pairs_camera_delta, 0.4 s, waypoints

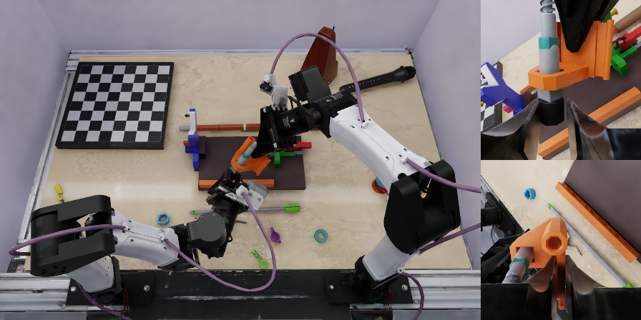R 38 -21 899, -75 23 62, 62 -8 78, 7. L -18 33 892, 30 -84 45, 85 46 28, 25. Camera 957, -1 -48 -88

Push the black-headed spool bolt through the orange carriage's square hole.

R: position x=-5 y=+1 z=+3 rotation rx=+2.7 ry=-1.6 rz=-1.7 grip=-7 | L: position x=+0 y=+0 z=+0 rotation rx=+0.0 ry=+0.0 rz=+0.1 grip=-12
